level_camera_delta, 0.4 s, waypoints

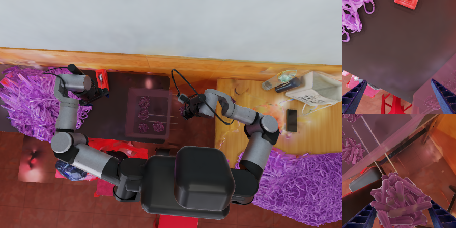R 93 975 118, -32 95 3, 59 18 78, 72. L -432 955 177, -5 100 -6, 87 7 48, 102. Camera 1154, 0 100 10, 100 0 0

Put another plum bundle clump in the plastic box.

R388483494508495500460 L500500500500500500501
